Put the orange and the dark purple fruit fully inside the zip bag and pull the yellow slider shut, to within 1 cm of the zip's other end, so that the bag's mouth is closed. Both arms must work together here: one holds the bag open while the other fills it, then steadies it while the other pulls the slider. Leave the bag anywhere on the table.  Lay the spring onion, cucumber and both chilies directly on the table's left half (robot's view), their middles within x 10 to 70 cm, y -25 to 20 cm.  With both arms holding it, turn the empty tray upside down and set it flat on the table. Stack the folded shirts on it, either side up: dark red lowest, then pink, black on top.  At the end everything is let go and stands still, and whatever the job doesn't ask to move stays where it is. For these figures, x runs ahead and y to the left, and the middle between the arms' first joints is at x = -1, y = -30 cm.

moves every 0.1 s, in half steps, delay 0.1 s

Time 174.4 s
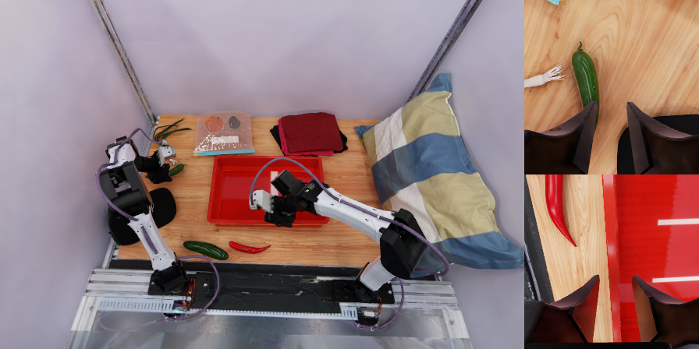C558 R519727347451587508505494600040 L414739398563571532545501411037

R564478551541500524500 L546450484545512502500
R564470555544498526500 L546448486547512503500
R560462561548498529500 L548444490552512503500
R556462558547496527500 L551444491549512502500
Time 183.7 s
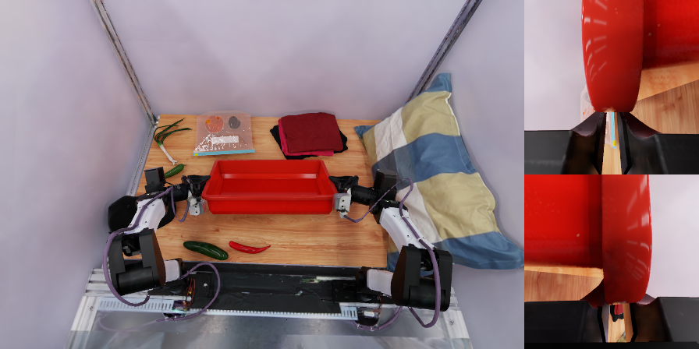C558 R562710376416531545498417555012 L459712377588527540500583445012

R487474490443506521490 L492466497441490489490
R485480491440506522490 L489470496438488488490
R484486494440506522490 L488474497436486489490
R484488498440506522490 L487478495436486489490
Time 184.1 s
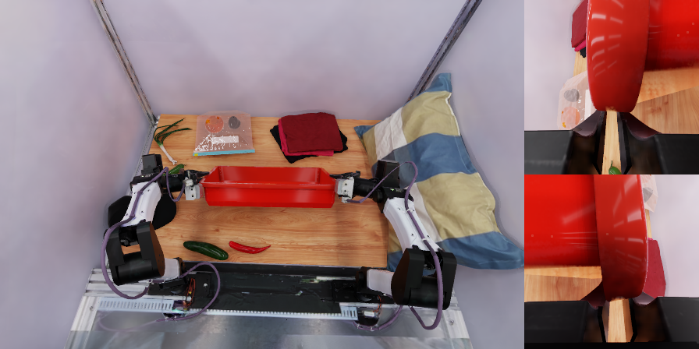C558 R562706376417537541507433574012 L459707378588532534505567426012

R482492499440506527490 L487480495437486486490
R482496499441504530490 L487482495438488484490
R482496499443504534490 L487482495439488481490
R479494498444504536490 L487480495440486478490
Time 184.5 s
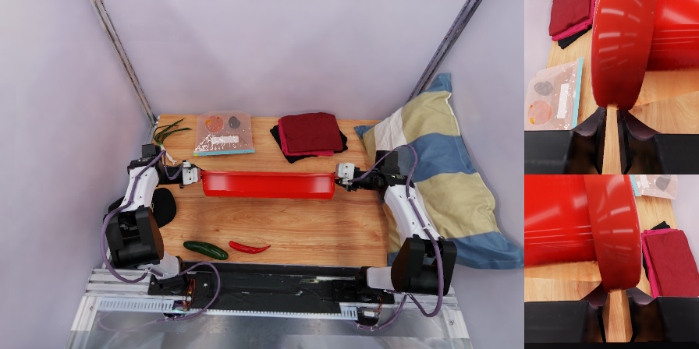C558 R561705377416542536516457589012 L458707380589537528510543410012

R478484499444506538490 L484472494439484476490
R477476502445508539490 L484466494441482476490
R477474503446508541490 L485462496441480476490
R477476503446510541490 L484464494440478474490
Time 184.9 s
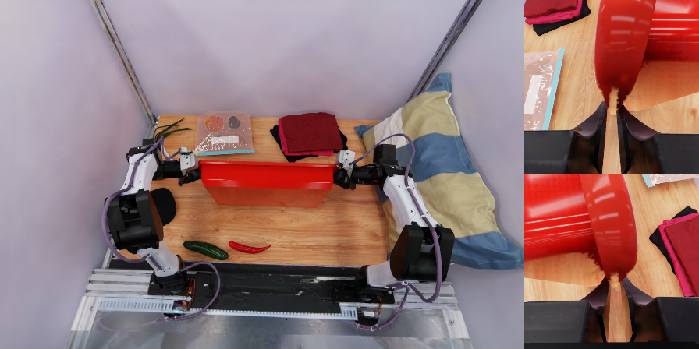C558 R560706377415543531526483595011 L457708380590537521516517403012

R477480502446510541490 L487464495440476474490
R476478500444510542490 L486464498439476475490
R475478502443510540490 L487462499439474475490
R475476502443512540490 L487460499439472475490
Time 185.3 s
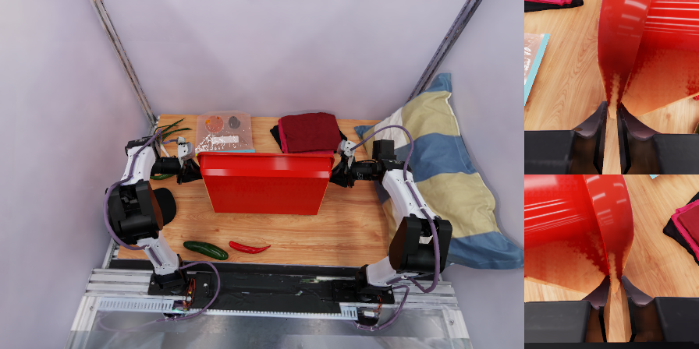C558 R559707379414542530536508593011 L455709381591537518523491403011

R474480501441514539490 L486464498437470475490
R473482499441514539490 L487466499437468475490
R472488501440514537490 L486472504437468480490
R473494503439512536490 L487478506437470482490
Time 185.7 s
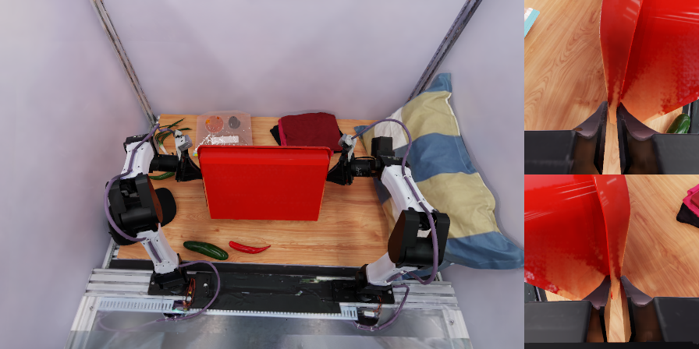C558 R558707379414541529544533583010 L454710381591537517531464412011

R473504503438510532490 L488486507436474484490
R473510503437510530490 L489492505435474487490
R475518498433510527491 L491502504434476490490
R480524494430510524491 L495506498431476491490
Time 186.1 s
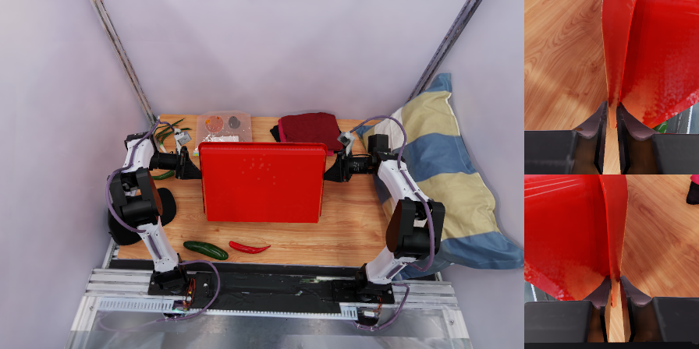C558 R557711382414543527548554569010 L452713383591539516537442427011

R482540493429512522491 L496524502432476495490
R482558495429512518491 L499540503433474497490
R485546491444510518491 L501526502448478497491
R486554493449510514491 L501534506454480500491
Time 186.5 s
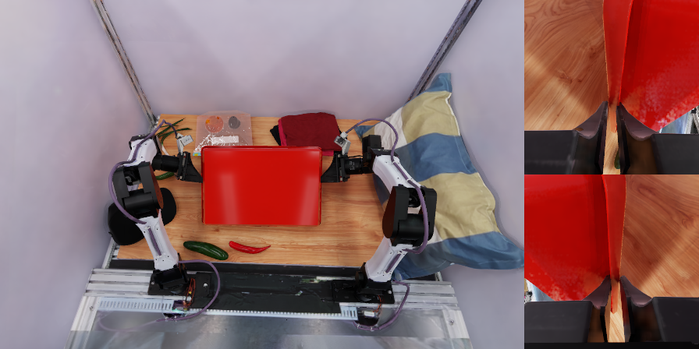C558 R556719382414547520550571548010 L451722383589544511543425449010

R487558495452510510491 L503544507457480501491
R488564497453510508491 L503552507459480501491
R487580499452512506491 L503566507456480504491
R487584501452512506491 L503568507458482503491
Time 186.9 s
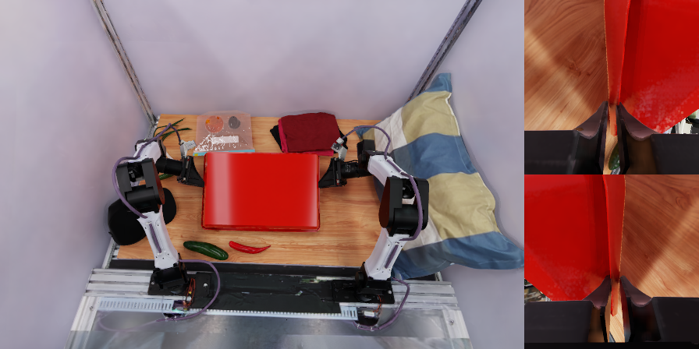C558 R557729382415551515553579532009 L451732383587549507548419466010

R487558501464510507491 L502542510469484503491
R488564503463508505491 L504546509469484503491
R487568506465508505491 L503552512469486505491
R487556506471506504491 L503544512476488504491
